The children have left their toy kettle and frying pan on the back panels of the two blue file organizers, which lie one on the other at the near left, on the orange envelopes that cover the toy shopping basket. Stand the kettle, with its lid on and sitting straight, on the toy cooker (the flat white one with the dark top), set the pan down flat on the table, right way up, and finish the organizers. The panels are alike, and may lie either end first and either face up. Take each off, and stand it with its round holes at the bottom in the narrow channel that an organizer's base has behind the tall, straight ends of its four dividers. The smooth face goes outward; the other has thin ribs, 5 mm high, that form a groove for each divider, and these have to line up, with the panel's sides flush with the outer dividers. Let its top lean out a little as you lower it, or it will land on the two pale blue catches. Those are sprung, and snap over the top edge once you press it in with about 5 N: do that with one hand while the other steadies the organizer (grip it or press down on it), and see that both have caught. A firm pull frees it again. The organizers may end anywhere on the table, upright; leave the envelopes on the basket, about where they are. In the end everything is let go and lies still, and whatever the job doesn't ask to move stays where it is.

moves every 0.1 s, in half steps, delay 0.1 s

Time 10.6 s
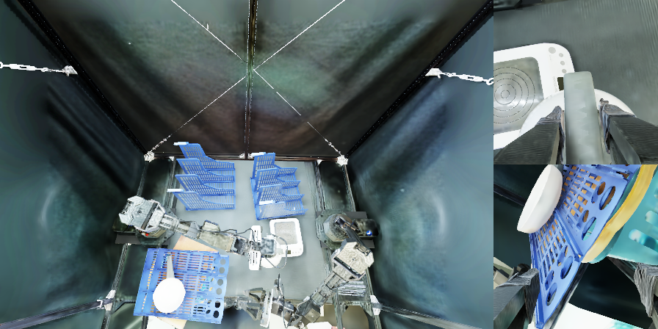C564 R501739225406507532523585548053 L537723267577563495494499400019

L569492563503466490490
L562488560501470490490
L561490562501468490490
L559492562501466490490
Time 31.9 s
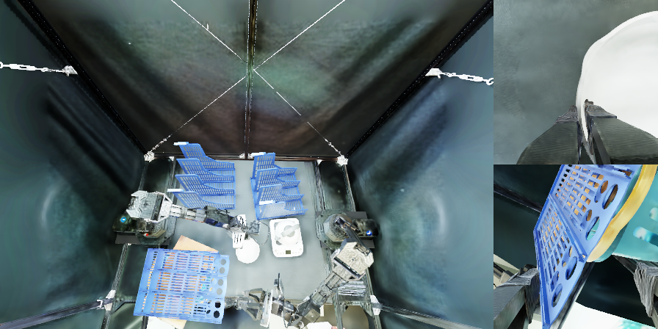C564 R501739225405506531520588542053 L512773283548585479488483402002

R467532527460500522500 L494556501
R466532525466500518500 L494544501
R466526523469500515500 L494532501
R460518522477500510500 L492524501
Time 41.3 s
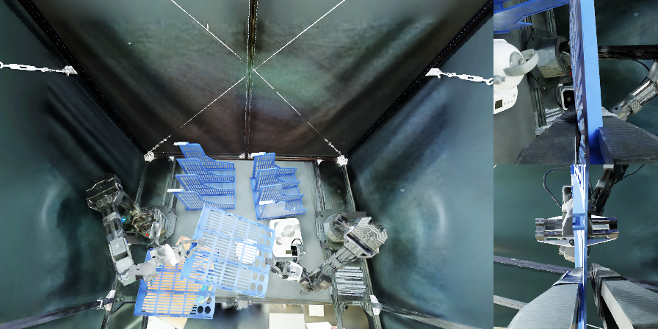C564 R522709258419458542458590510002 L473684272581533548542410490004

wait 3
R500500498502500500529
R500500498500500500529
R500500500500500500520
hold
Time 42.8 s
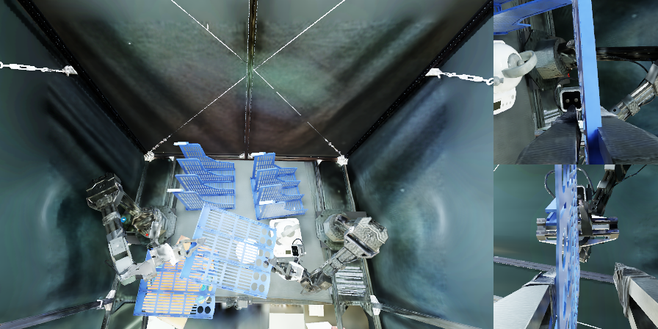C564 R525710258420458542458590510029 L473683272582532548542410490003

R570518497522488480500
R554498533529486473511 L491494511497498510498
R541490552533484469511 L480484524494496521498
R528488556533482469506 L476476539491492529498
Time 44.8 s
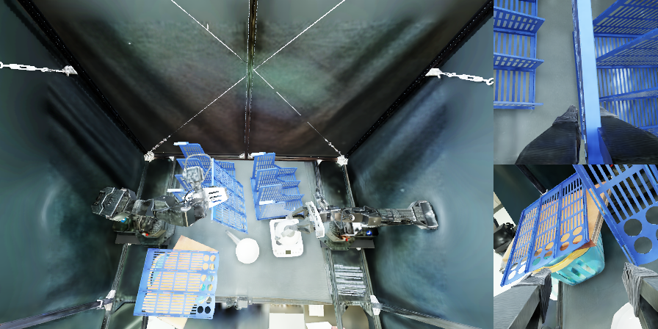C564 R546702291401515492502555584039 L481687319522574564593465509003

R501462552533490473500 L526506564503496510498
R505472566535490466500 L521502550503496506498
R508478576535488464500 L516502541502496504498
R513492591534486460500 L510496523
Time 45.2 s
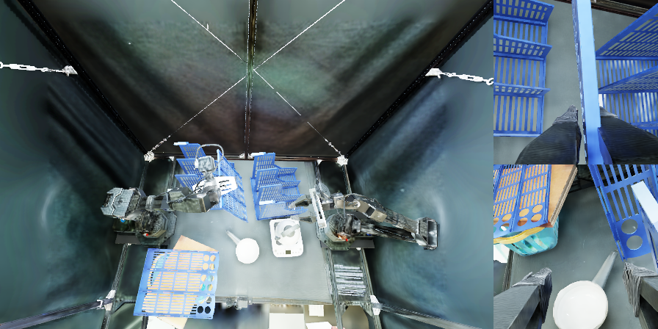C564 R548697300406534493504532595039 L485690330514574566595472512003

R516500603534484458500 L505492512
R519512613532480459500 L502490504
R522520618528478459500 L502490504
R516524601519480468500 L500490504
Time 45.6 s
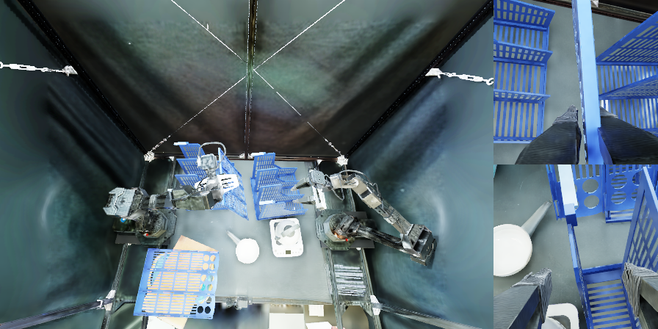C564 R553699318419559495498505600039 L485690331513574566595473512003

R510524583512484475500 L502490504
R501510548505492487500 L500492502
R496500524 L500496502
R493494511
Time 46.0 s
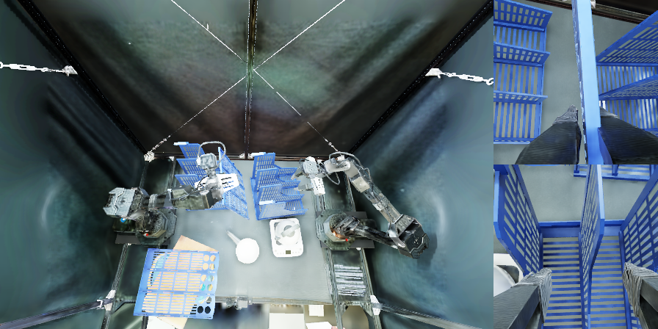C564 R556704330430571494489497599039 L486690332513574566595472512003

R493494509
R493494509
R491492509
R492494505
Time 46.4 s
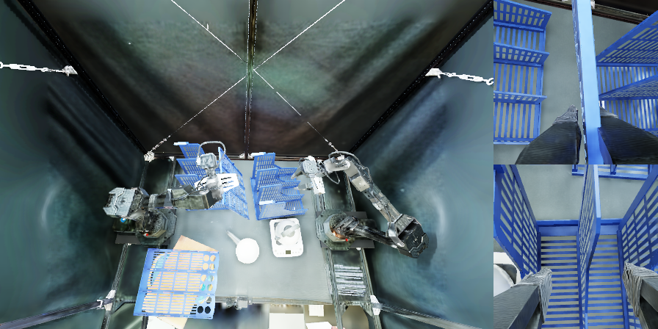C564 R556703330430571494489497599039 L486689332514574566595472512003

R494496501
hold
hold
hold
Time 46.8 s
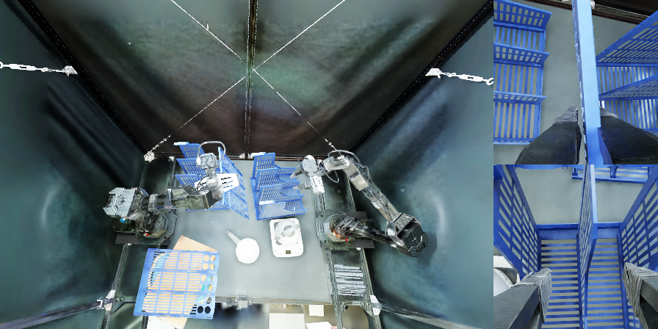C564 R555703331429570494489498599039 L486689332514574566595472512003

R486522505 L519518510499500506498
R473546509 L540538518497500514498
R476546504 L538540518497500514498
R476550498 L542544518497500514498
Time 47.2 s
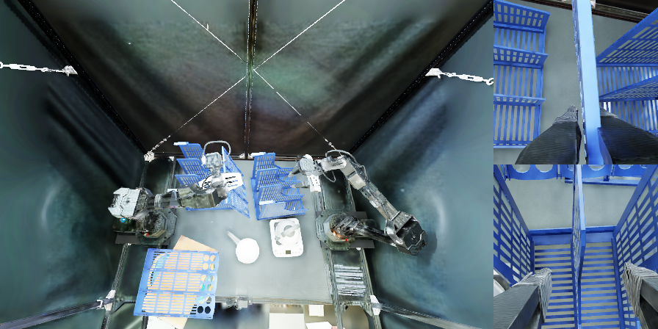C564 R552706333428569495491498600039 L489692334511574566596475512003

R474550497 L546546519497500514498
R479542494 L540544516497500514498
R481538490 L534540517497500512498
R481534490 L531536513497500512498
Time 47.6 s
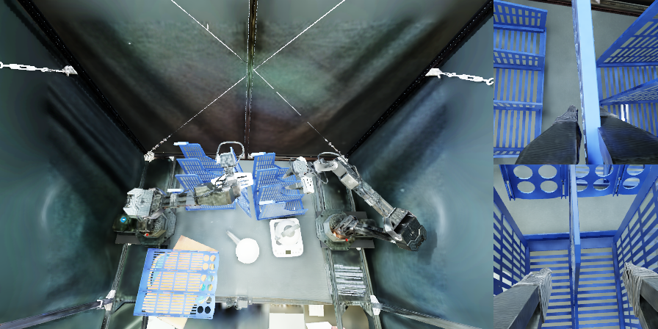C564 R548711334428569495491498600039 L496699337505576565598483511003

R481532490 L529534513497500510498
R485530489 L525528510499500508498
R493522491 L515518507
R493522491 L513514505498500504498
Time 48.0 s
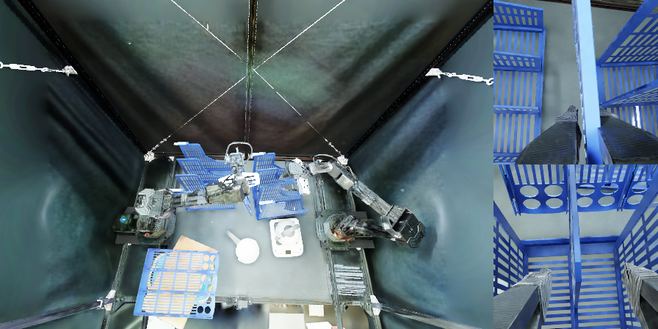C564 R545715333428569495491498600039 L501704339501576565599489511003

R493522489 L511512505498500504498
R491524489 L511514505
R493522489 L511514505498498504498
R493522489 L511514505498498504498
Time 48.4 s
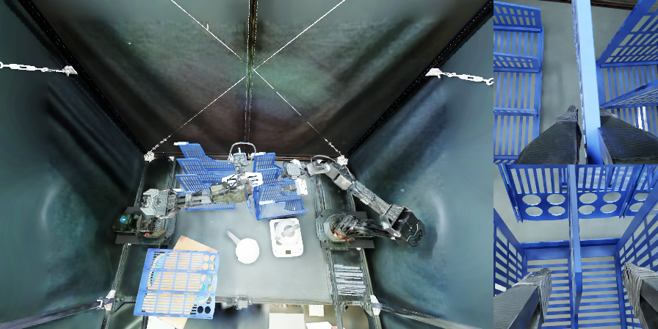C564 R543716333428569495491498600039 L503706340500576565599491511003

R491522489 L510514503499500506498
R493522489 L508510503
R497518490 L504506502
R501514490
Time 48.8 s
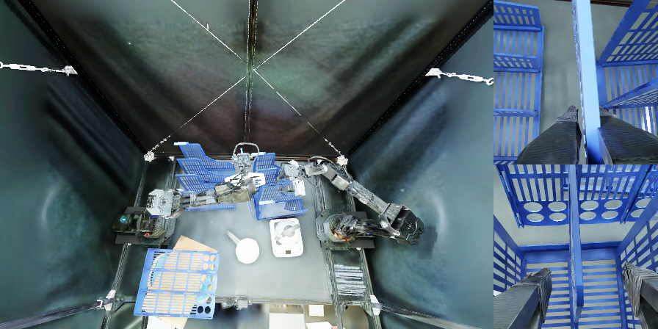C564 R541718333428569495491498600039 L505708341498577564599494511003

R503512492500496498461
R503512492500496498461
R503508492500498498475
R502506496500498498495
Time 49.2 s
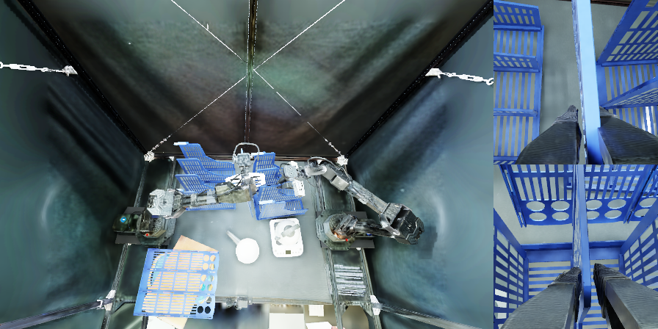C564 R541719332428570494490498599004 L505708341497577564599494511003

hold
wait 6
L510504497
L519510492502500500498
L527516487504500500498
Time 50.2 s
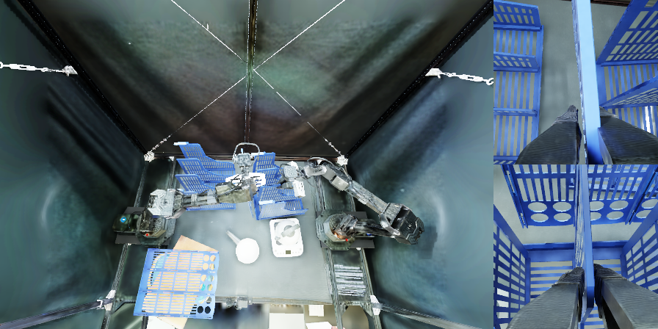C564 R541719332429570494489498599002 L506708341497577564599494511003

L530514483506500499498
L522508484
L513504485
L505500489
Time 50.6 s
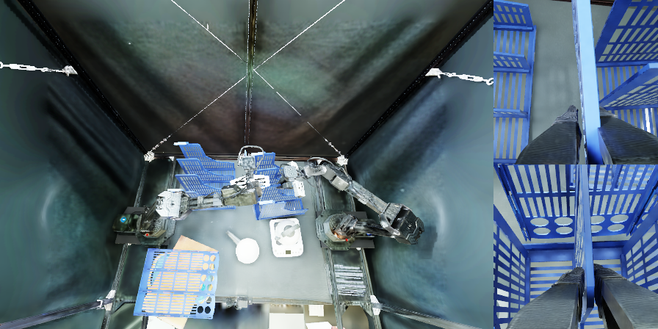C564 R541719332429570494489498599002 L510711340496575566599494512003

L503498492
L501498492
L503500492
L503498492
L501500494
hold
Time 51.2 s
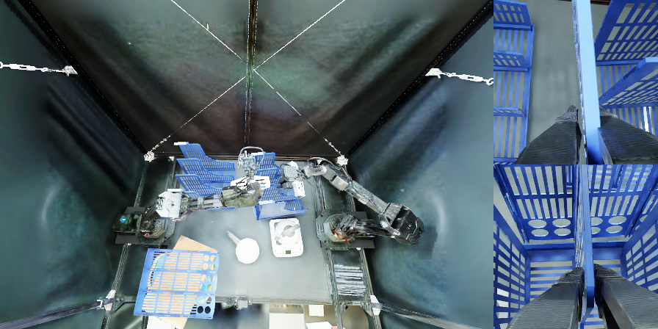C564 R541719332429570494489498599002 L510711340497575566599494512003

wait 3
L500498500
L500498500500502502498
L508498499
L516498500500502498498
L518502500
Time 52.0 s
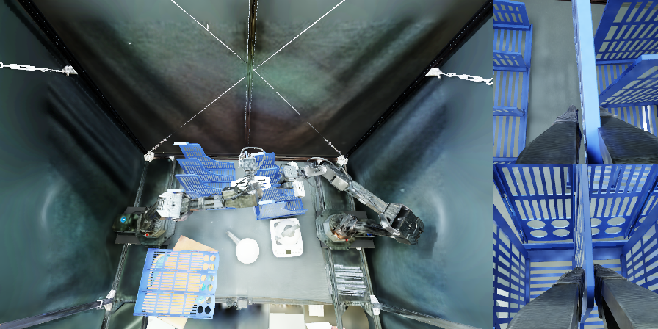C564 R541719332429570494489498599002 L511711339497575566599493511003

L514502503
L510506503
L508510503
L504518504
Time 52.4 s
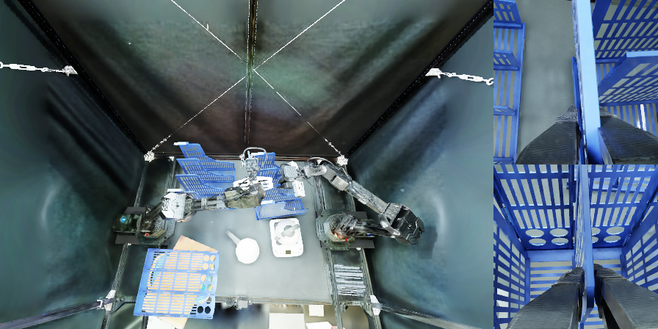C564 R541719332429570494489498599002 L513712339498575566599493511003

L504526504
L502524502
L500514502
L498508500
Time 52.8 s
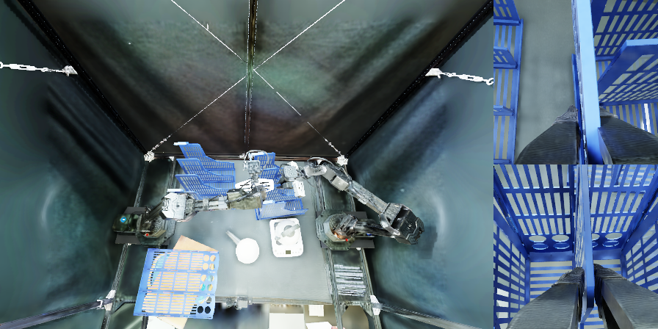C564 R541719332429570494489498599002 L515717339497575567599494511003

L496504502
L496500502
L496504502
L500504500
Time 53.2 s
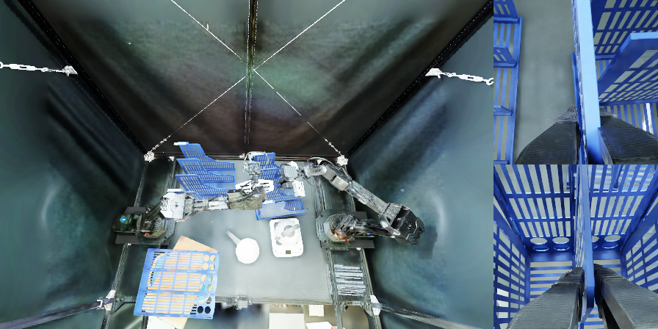C564 R541719332429570494489498599002 L514719340497574567599494511003

L500504500
hold
hold
hold
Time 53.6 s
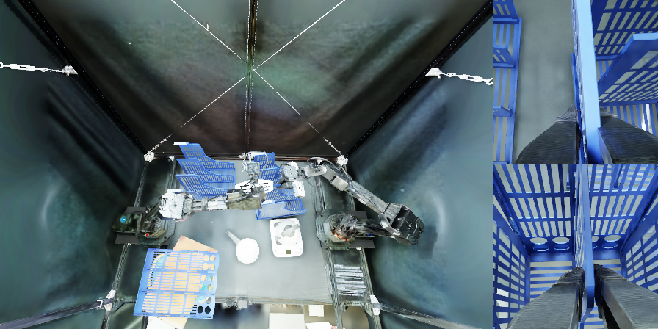C564 R541719332429570494489498599002 L514719340498574567599494511003

hold
hold
L502504500
hold
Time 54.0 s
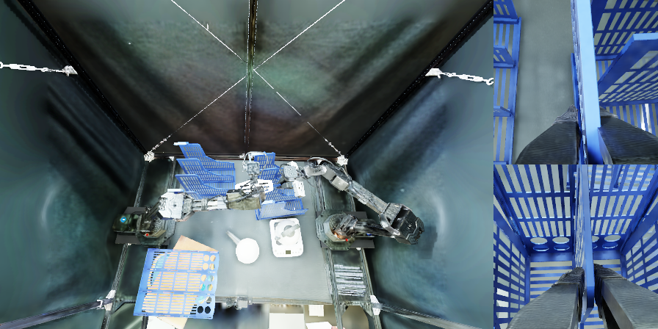C564 R541719332429570494489498599002 L514719340498574567599493511003

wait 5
R502504500 L504494502493500487528
R502506500 L510486503485500475528
R500510500 L511472509483500470519
R496512496 L521460514484500463506
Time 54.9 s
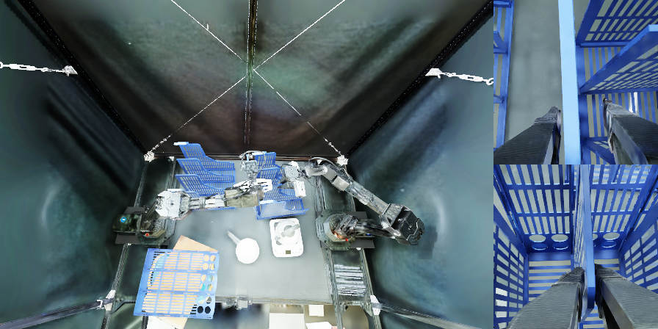C564 R542719333429570495490497599002 L515720339502579561599488512024

R493510495 L529460513492500463500
R493510491 L537462512502500464500
R493508489 L537476506507502469500
R493508489 L529484505508502475500
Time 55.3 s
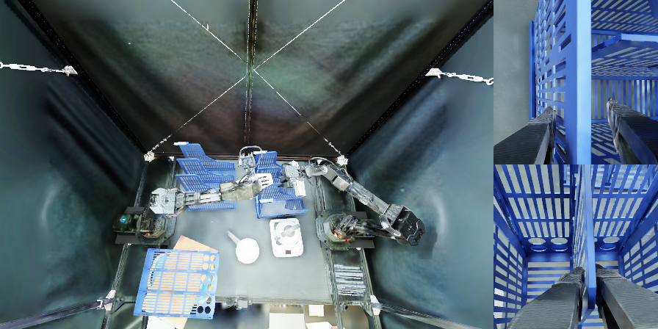C564 R542719333428569496490496599002 L520718340518581556594470514029

R491508487 L524486504506502483500
R488508483 L524484502507502489500
R486506481 L522484500505502493500
R486506481 L526484499505502493500
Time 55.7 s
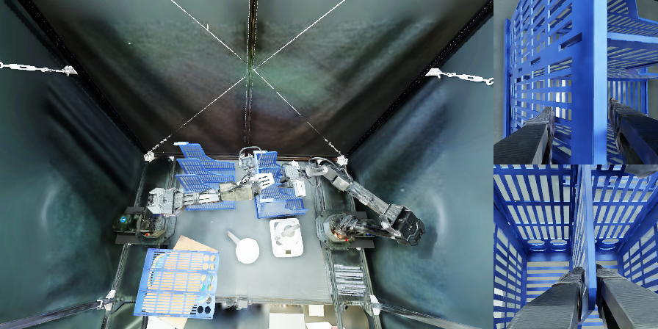C564 R542719333428570496491496599002 L524718341524579557591462514031

R488508481 L518488500
R490508481 L512492499
R493504487494498499499 L502492502506504499500
R495498488494496499499 L492492505506504499500
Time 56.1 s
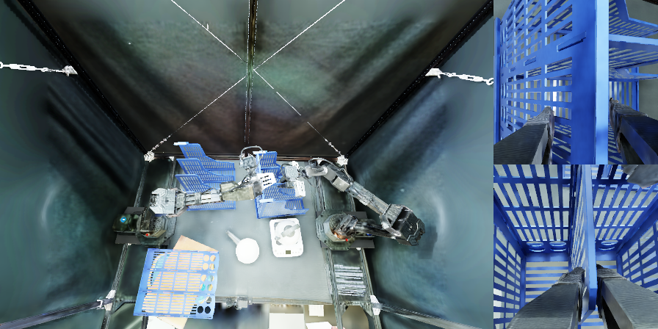C564 R542720333428570497491495599002 L525717341525578557591460515031

R495498490 L492492505
R493498491 L494484505
R493498489 L494478503
R493498491 L492480505
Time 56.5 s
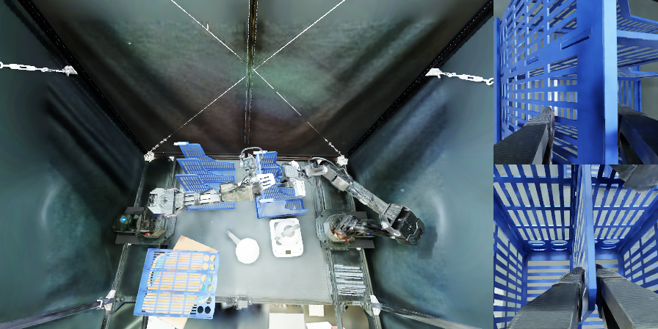C564 R542720333429570496491496599002 L525719341526578557591460513031

R493498491 L492480505
R493500489 L494476503
R495498488 L496482502
R493500491 L498490502
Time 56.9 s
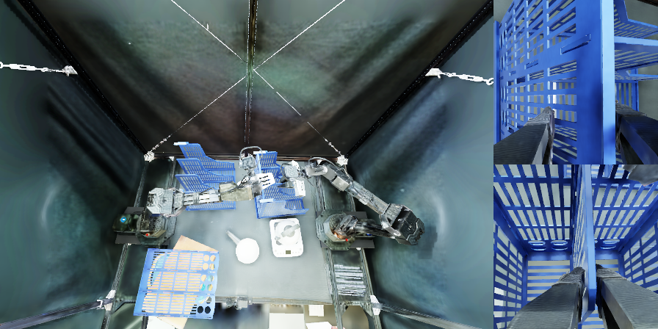C564 R542720333429570496491496599002 L525718341526577558590460513031

R493498491 L500492500
R493498491 L502494500
R493500489 L502494498
R493498489 L502496498
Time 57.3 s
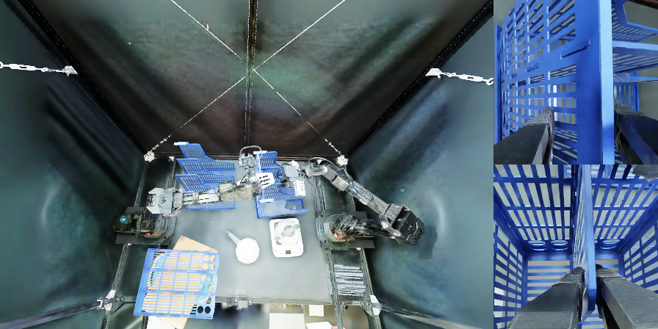C564 R542720333429570496490496599002 L525717342526577558591460512031

R493500489
R493500489
R493498491
R493498491
R493500489
R493498491
R493498491 L491496495498500500511
R493498489 L483490490500500500511
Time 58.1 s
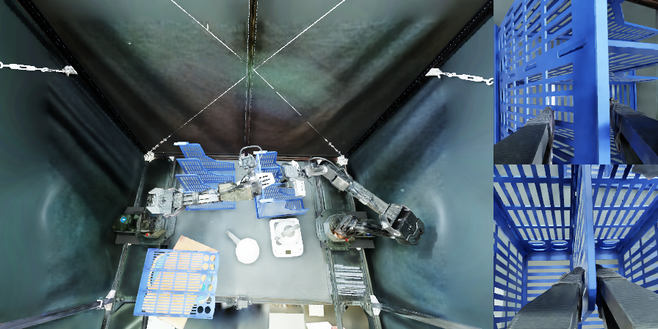C564 R542720333429570496490496599002 L525716341527577558590459512033

R495498488 L475468472500500500507
R493500491 L474452456
R493498491 L463442453497508508500
R493498489 L456434460497516510500
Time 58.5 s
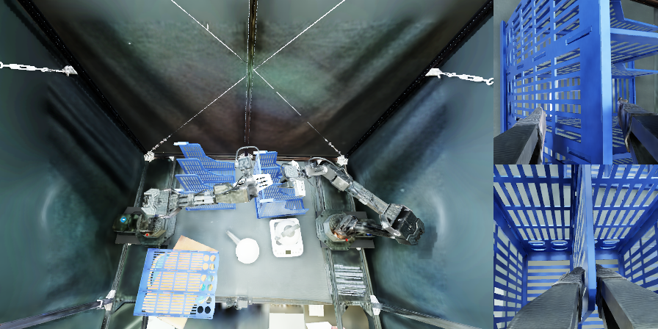C564 R542720333429570496490496599002 L521710336527577558591460511041

R495498488 L438442486496532517500
R493498491 L426454503492546523500
R494482501498498502499 L415474517491554527500
R495470513500498502499 L410492529491552531500
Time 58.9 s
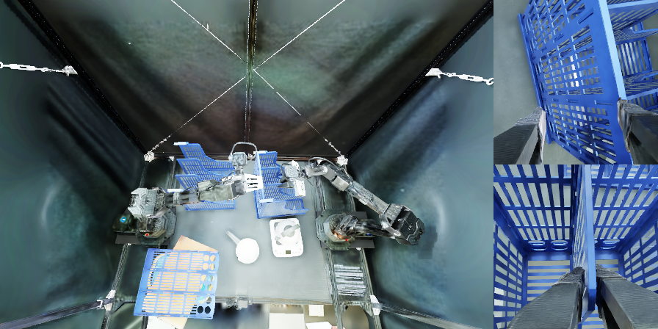C564 R542720333429570496490497599002 L510698332531581549595470488041

R512464519502502502499 L410502529493554531500
R529464527504508504499 L412506523493556529500
R550464533505514506499 L410510521493556527500
R566464536505518508499 L408514521491556527500
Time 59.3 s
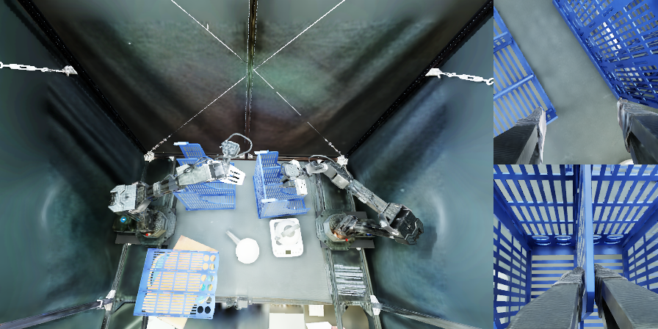C564 R546719334431573494489499599002 L493695336533588536588486454041

R555472525505514510499 L405516520491558527500
R536480515503510510499 L405520518493558527500
R513492505501506510499 L405522518492558525500
R504504502499504508499 L405524516490558525500
